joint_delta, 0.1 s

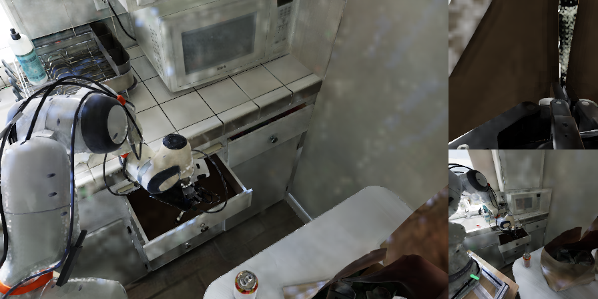R joints 25 43 -15 -127 38 166 -20, 497 35 -205, -1 -1 -100, 7 100 -1, 5. Camera -29 -332 880, 58 24 -78, 39 -92 0

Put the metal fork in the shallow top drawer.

R482517513516501508482496
